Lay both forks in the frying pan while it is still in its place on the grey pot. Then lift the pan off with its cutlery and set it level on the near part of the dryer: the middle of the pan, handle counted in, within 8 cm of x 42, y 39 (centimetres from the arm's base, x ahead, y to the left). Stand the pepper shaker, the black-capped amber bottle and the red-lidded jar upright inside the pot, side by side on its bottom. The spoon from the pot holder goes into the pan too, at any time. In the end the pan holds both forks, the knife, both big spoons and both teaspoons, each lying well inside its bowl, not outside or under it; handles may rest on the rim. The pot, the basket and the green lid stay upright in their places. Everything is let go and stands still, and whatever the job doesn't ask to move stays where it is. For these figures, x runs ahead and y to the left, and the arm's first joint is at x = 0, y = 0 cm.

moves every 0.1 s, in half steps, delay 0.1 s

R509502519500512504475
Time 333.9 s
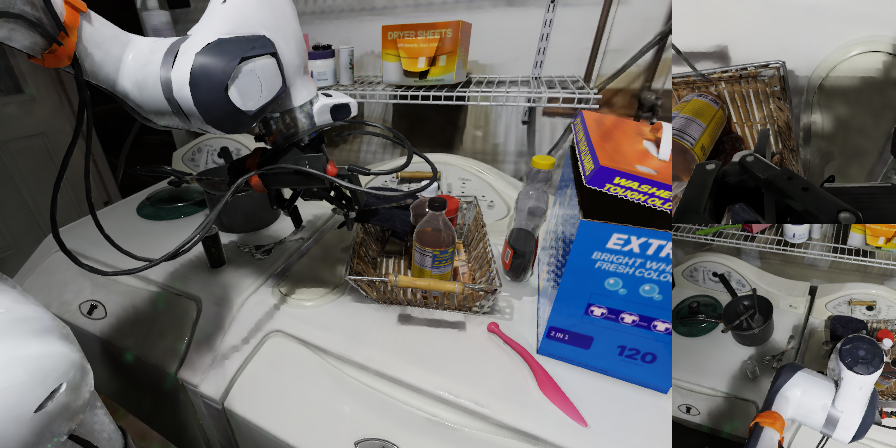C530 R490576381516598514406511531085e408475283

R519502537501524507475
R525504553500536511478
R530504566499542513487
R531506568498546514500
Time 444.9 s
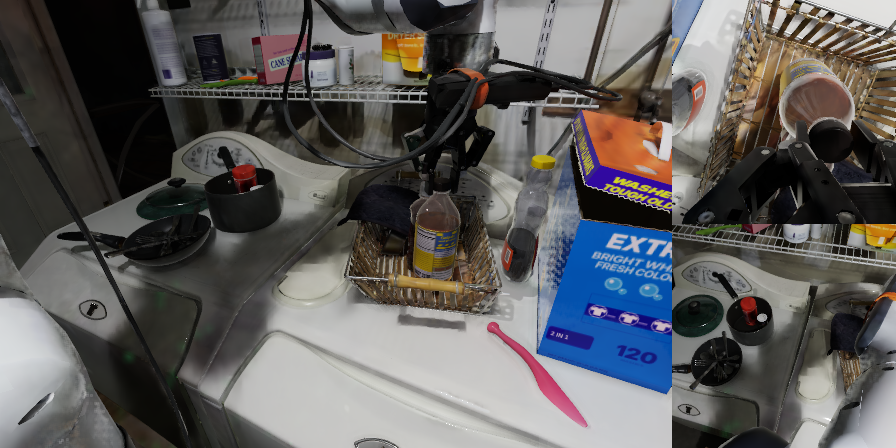C530 R537562386498600499401498487034e439475321

R491464485
R491472485
R492476488
R492480492
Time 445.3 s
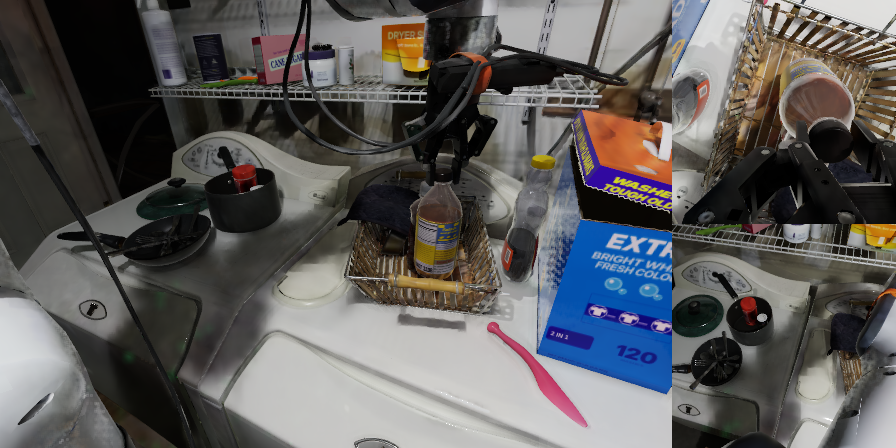C530 R537558385499600499401499486034e438474319

R494490495
R495498498
R496506500
R497510501
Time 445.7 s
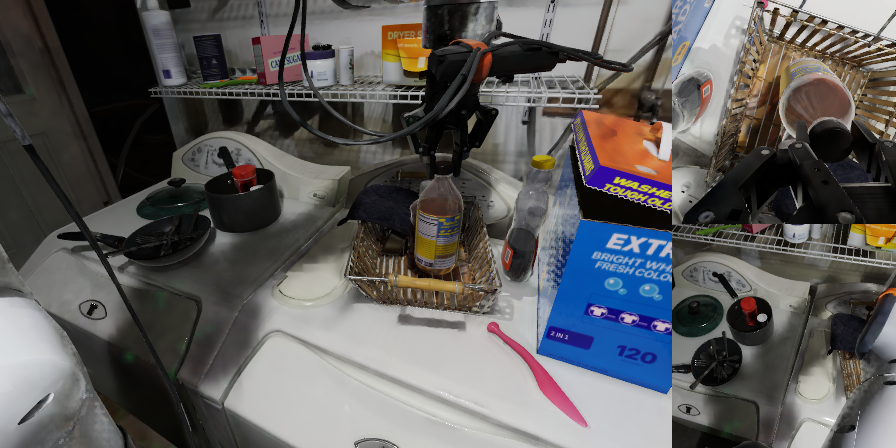C530 R536555384500600499401500487034e437474318

R497508501
R501504503
R503502503
R503500503
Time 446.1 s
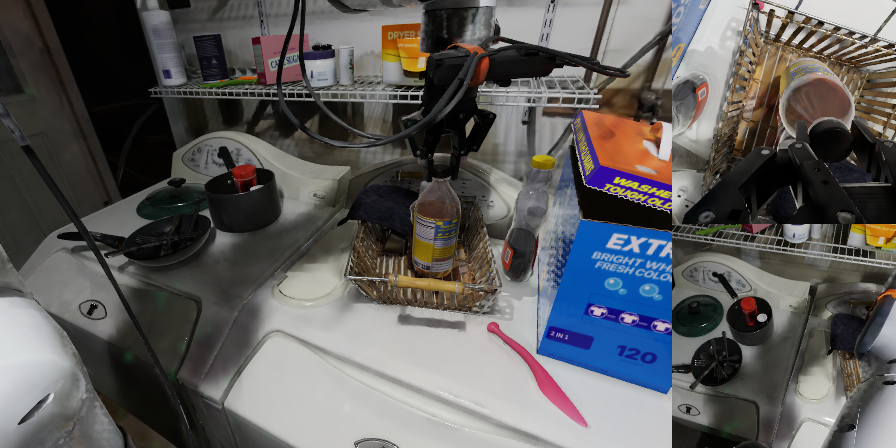C530 R536556384499600499401499487034e437474318

R503500503
R503500503
R503500503
R503474503
R503446503
R492426499
R478416490500498500490
R451420482499496502490
R431430478498494504490
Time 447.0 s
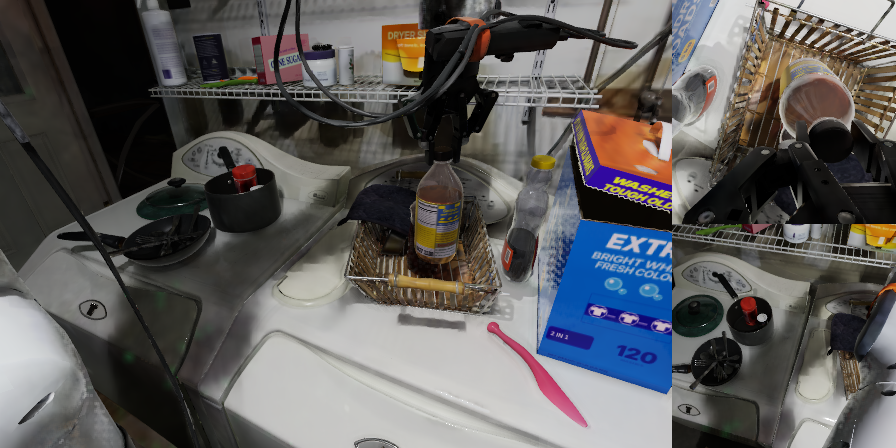C530 R535548384501600500401501487034e435473315

R414440481497494503490
R404452486497494503490
R398462494497492503490
R397468500498492504490
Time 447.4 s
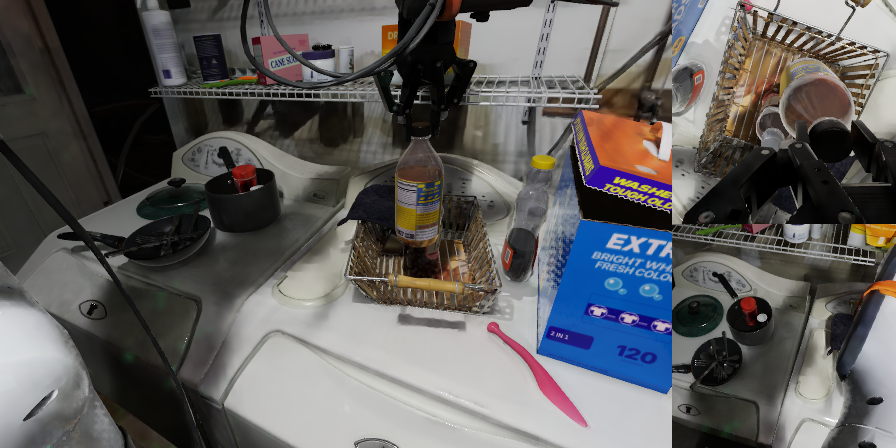C530 R525538383502600500401502484034e429472309

R399474510498492504490
R402478518498492504490
R405482526497492503490
R408486534497492503490
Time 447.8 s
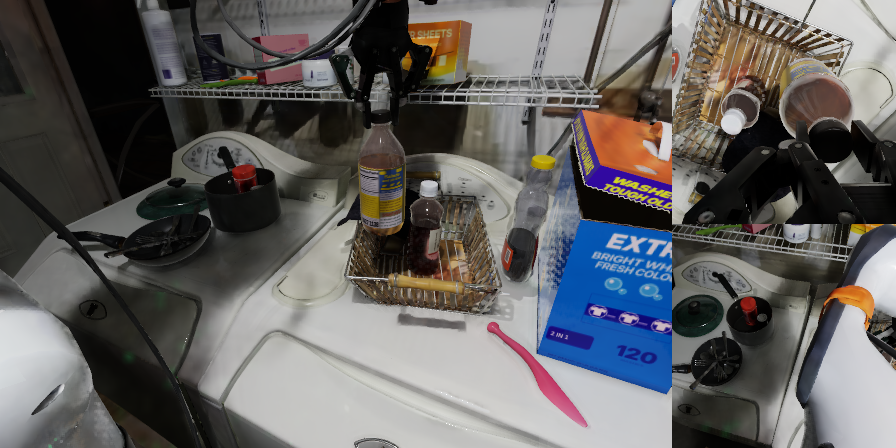C530 R511534386502600500402502480034e423471303

R414488541497492503490
R417490544497490503490
R420492547497490503490
R423492551497490503490
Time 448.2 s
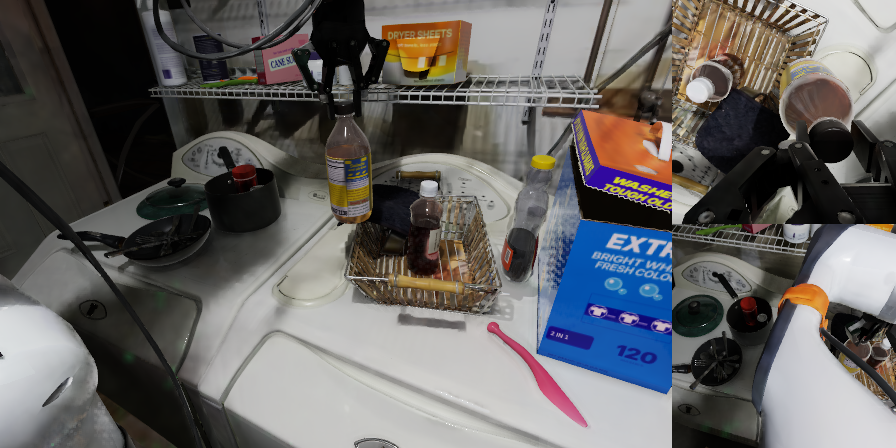C530 R498532393502600500403502475034e420471301

R424494554497492503490
R425494556498492505490
R427492560498490505490
R430492563498490505490
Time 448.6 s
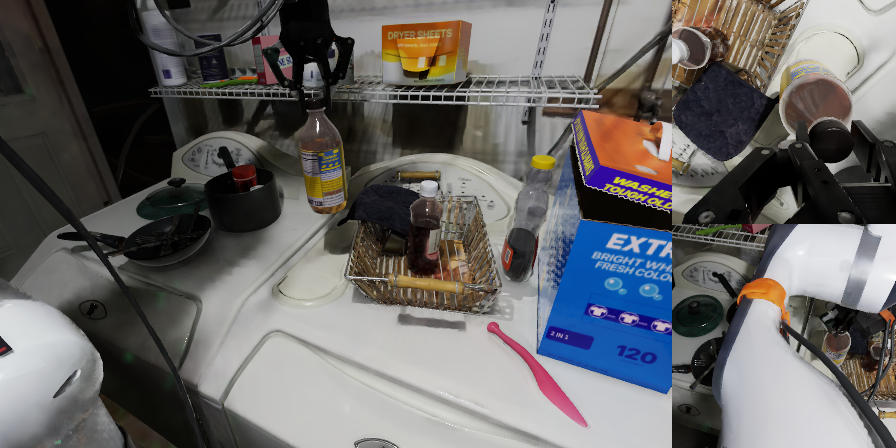C530 R487531402504600499405504470034e419471302

R432492570497490507490
R434492575497492507490
R434492580496492509490
R435492583496490509490
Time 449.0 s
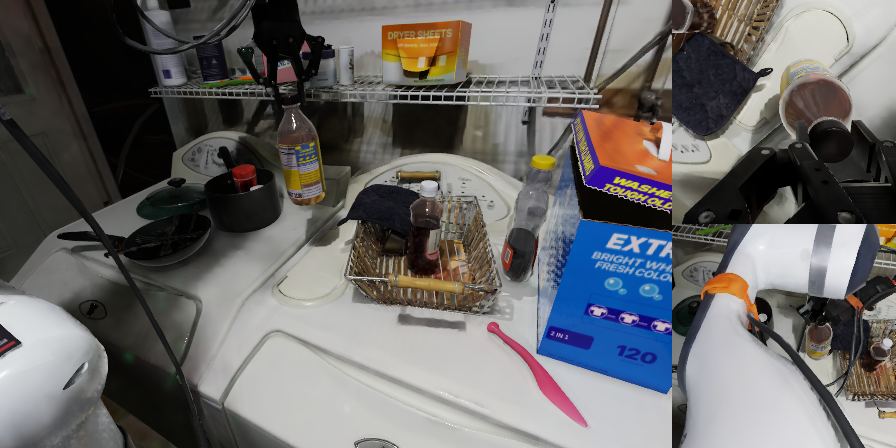C530 R476531411506600499406505465034e419471304

R435490583496490509490
R435490583496490509490
R433490582496492509490
R431488581495492511490
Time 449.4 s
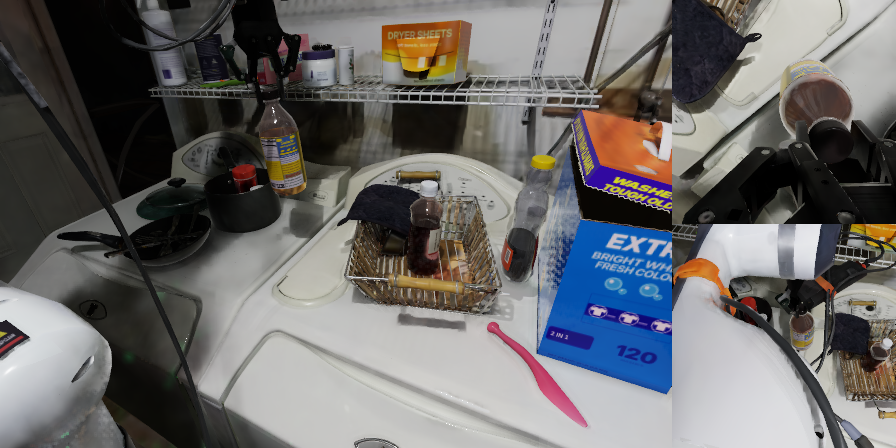C530 R466530421506600500408506460034e420471309

R431488581493492510490
R431488581493492510490
R431490581493490510490
R430492578494490508490
